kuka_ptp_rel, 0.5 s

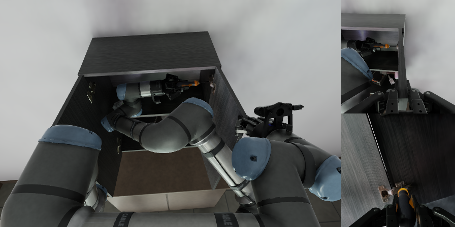R joints -46 -146 -62 26 -41 197, 610 -152 562, 5 -100 2, 96 5 28, 31. L joints -5 -75 71 -70 -33 -109, 308 -305 670, 85 8 -53, 9 -100 0, 17. Camera -44 -53 1156, 63 -2 -78, -6 -100 -3

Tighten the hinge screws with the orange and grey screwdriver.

R: PTP_REL {A1 2.92, A2 4.61, A3 -9.55, A4 5.53, A5 -2.12, A6 -47.59}
R: GRIP(13.0)
L: GRIP(4.2)
